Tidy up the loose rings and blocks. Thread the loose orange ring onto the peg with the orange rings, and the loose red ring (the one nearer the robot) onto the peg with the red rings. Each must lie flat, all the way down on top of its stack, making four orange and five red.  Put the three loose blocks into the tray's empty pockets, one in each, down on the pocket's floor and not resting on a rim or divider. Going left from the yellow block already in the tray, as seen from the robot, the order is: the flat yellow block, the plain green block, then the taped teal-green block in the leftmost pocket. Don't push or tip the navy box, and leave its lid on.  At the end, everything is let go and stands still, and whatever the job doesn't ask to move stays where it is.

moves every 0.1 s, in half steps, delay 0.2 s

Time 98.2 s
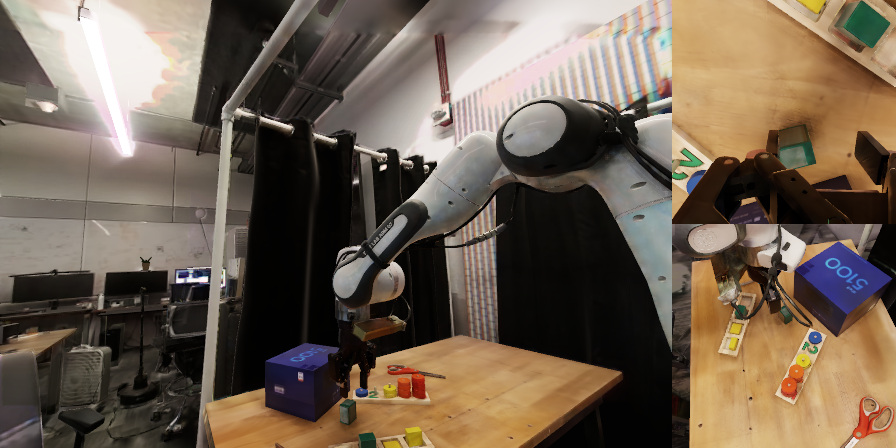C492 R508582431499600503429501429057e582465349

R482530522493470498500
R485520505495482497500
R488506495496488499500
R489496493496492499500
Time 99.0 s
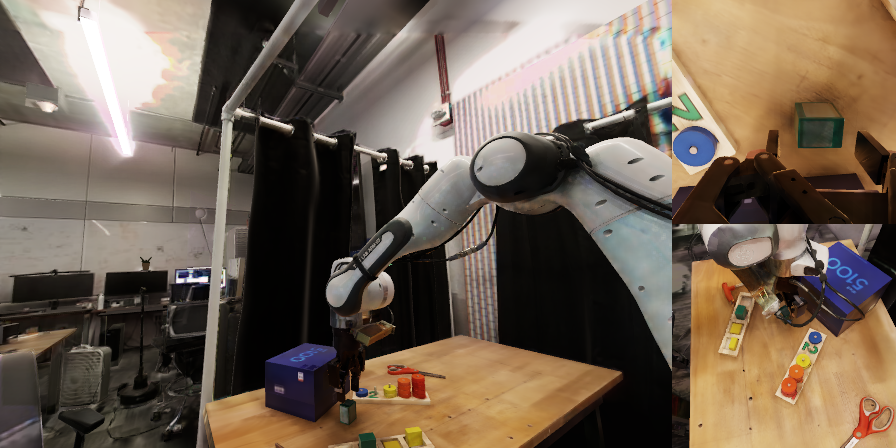C492 R506587437500600501440501420057e579470356

R498496494
hold
hold
hold
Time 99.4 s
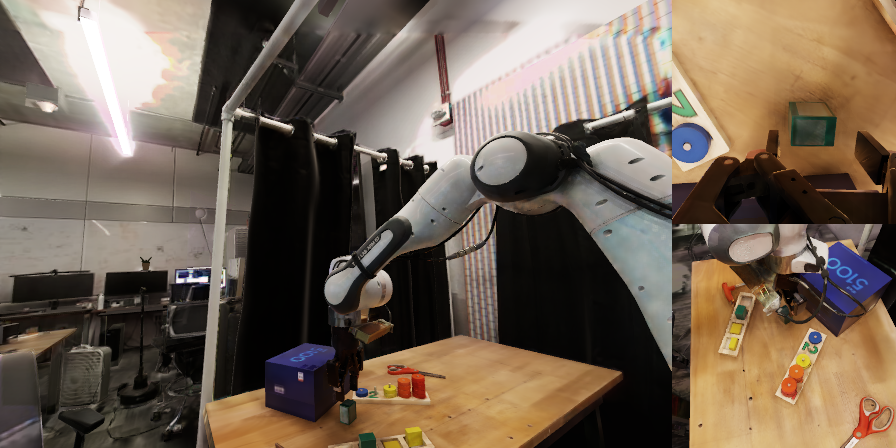C492 R506586436501600500442500418057e579470356

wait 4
R498516499
R498534499
R498544501
R496550501
R495542506
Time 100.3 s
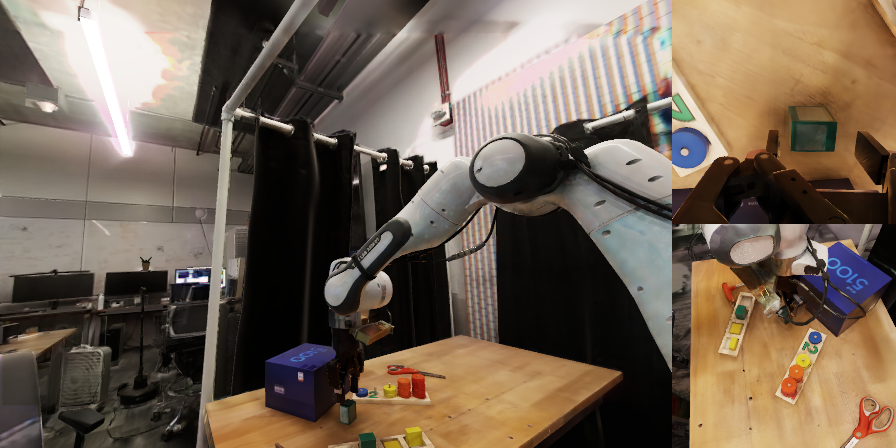C492 R506589435501600498442499418057e579471357

R496534507
R498520509505500503500
R498510509507500502500
R498504509507500502500
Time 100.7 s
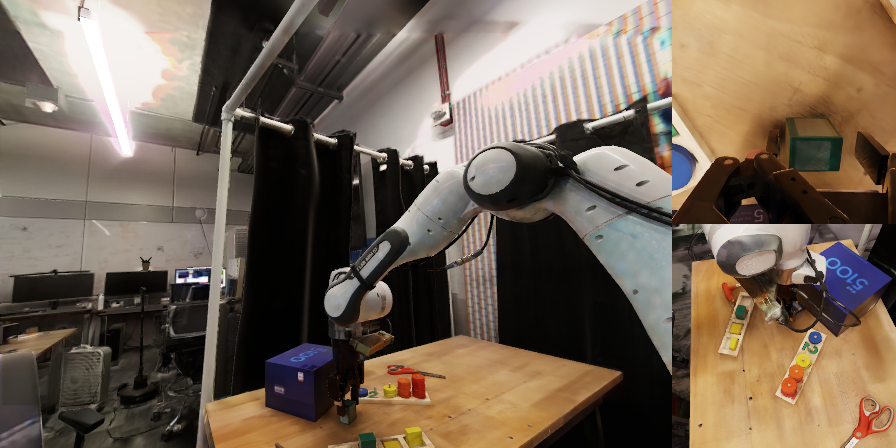C492 R506595434501600497442498418057e578473359

R498502509507500502500
R500502508506500500460
R500502508506500500460
R502502508506500500460
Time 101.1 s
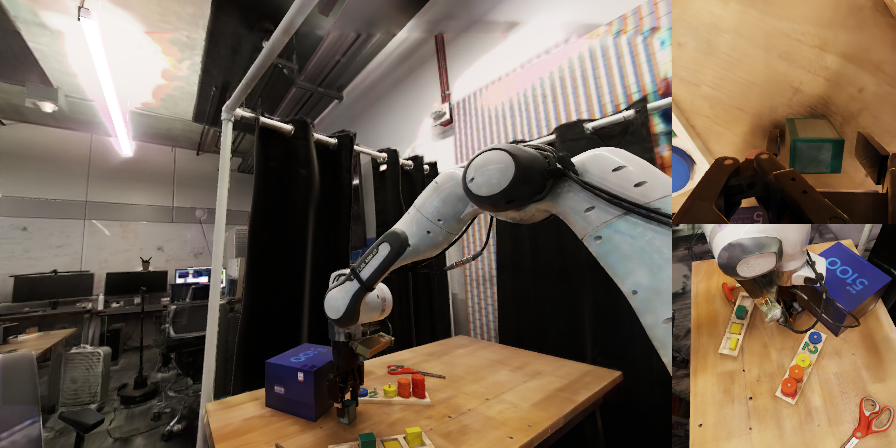C492 R505595435501600498442498418050e578473360

R503504503504500501460
R504504501502500499463
R506504498502500499464
R505480488501492498464
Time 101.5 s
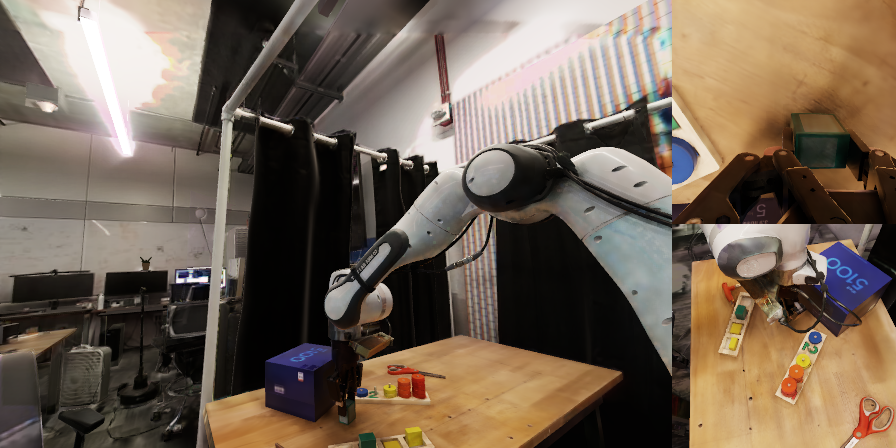C492 R505595436500600499443499418037e578473360

R504456480501486498490
R501434441500462500490
R498414404499442498490
R499416371498430499490
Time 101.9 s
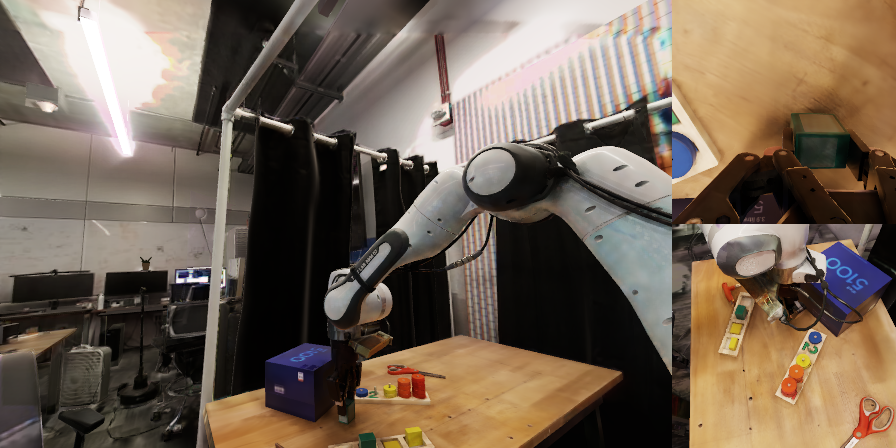C492 R504593435500600501448500414037e578471357

R504424353497426497490
R509446357497430497490
R513466364495434497490
R515492389495442497490
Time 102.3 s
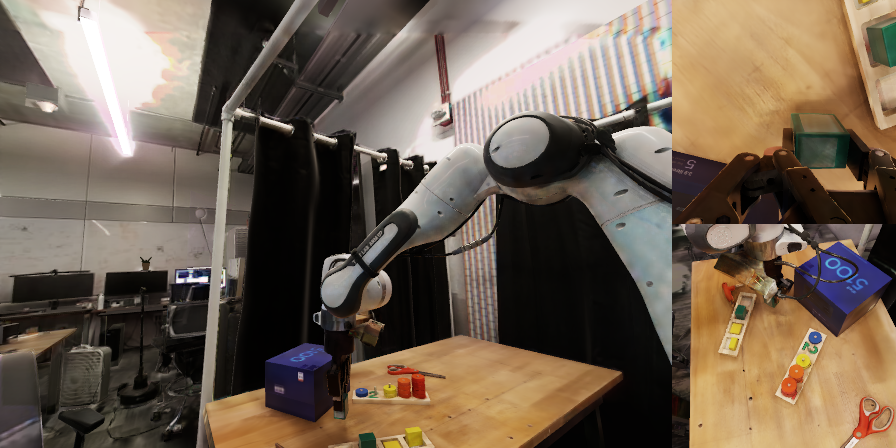C492 R500584419500600502482502402037e581465348

R512512409495450497490
R509526439496464499490
R505536461496476501490
R504530478497488503490
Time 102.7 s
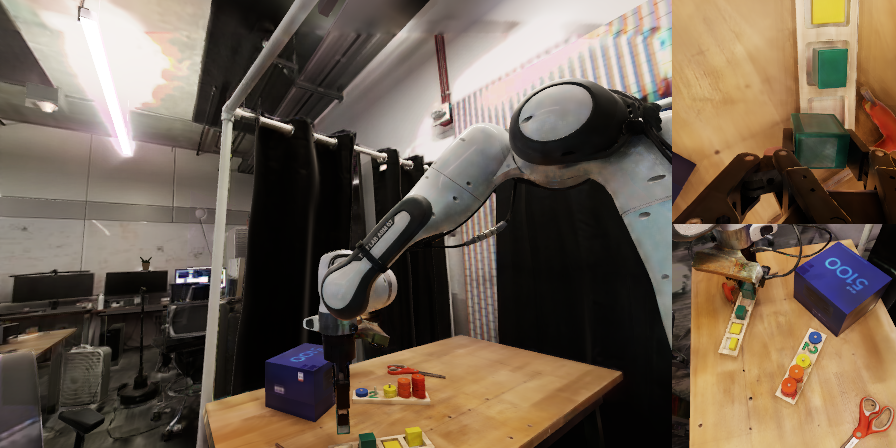C492 R502585405502600501509501400037e583462342

R501526489499494502490
R496514495
R495506497
R496500499
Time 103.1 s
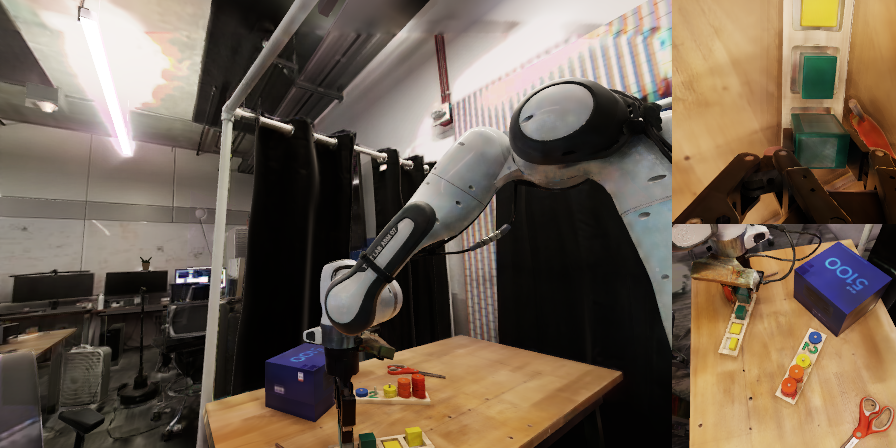C492 R503590402501600501513500401037e583462342

R496496499
R496496499
R498496499
R498496499
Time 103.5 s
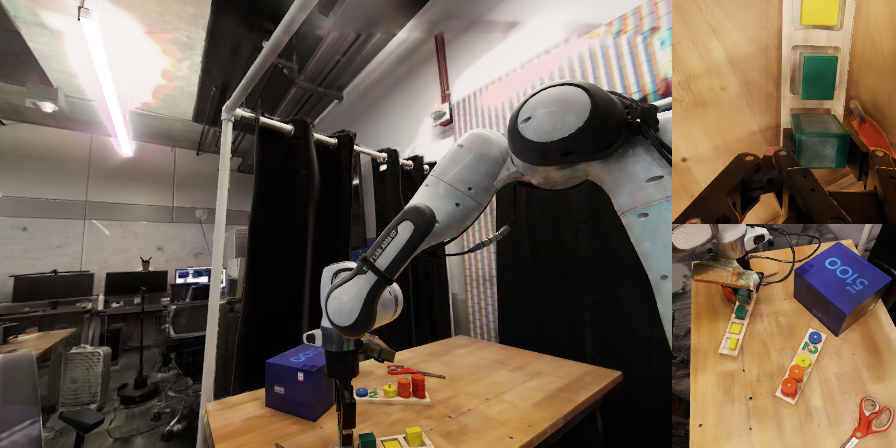C492 R502591402501600501513501401037e583462342

R498496499
R498496501
hold
R501496502
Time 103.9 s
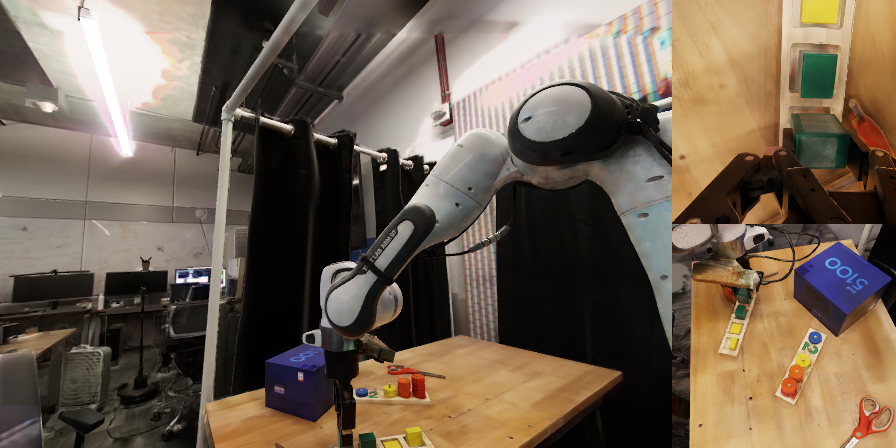C492 R502591402501600501514500401037e583462342

hold
hold
hold
hold
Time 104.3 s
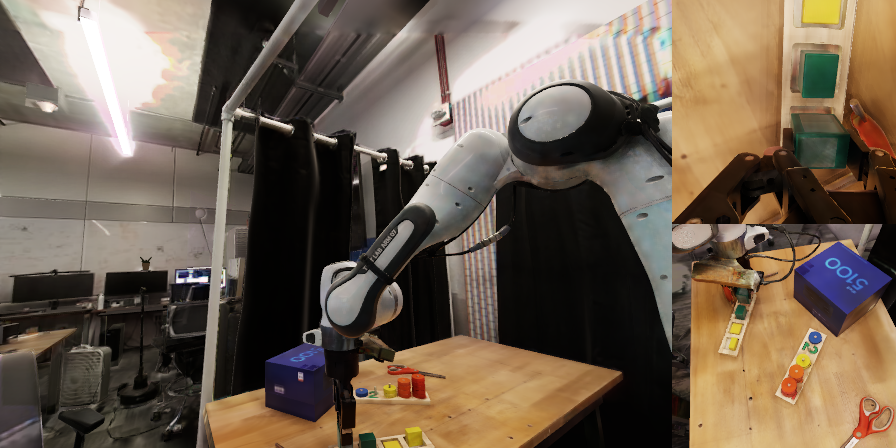C492 R502590402501600501514501401037e583462342

hold
R498502499498500501490
R496506499
R496510499
R496514499
R498518499
R499522498
R499526498
R498528501
R498524501
R499520502
